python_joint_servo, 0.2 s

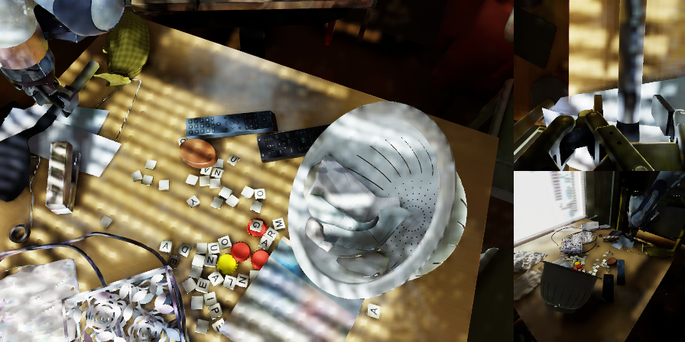R joints -14 35 -25 -122 0 159 -11, 430 -398 25, -9 -23 -97, 37 90 -24, 51. Camera 852 13 554, -45 -1 -89, 1 100 -1
arm.servo_j([-0.243, 0.619, -0.432, -2.126, -0.005, 2.772, -0.194])
arm.gripper.move(0.051)

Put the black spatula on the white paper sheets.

arm.servo_j([-0.207, 0.529, -0.469, -2.152, -0.034, 2.709, -0.191])
